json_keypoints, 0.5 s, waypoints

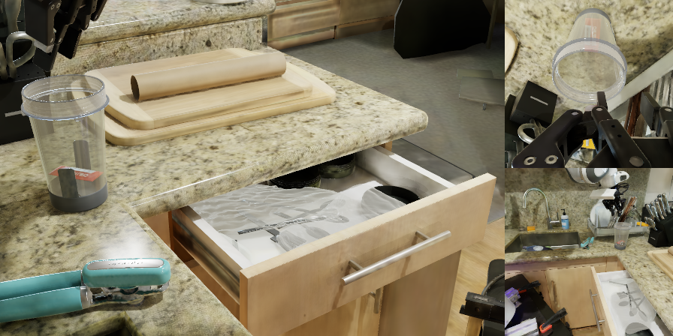R 682 -15 384, 44 -1 -90, -4 100 -4, 40. Camera 236 538 590, 32 -83 -46, -93 -36 0
{"arm": {"points": [629.2, -14.0, 491.3, 683.7, -45.5, 384.9, 681.1, 14.6, 382.7]}}

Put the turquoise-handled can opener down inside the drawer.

{"arm": {"points": [575.2, 105.9, 472.7, 604.9, 63.9, 354.5, 569.7, 151.3, 352.2]}}
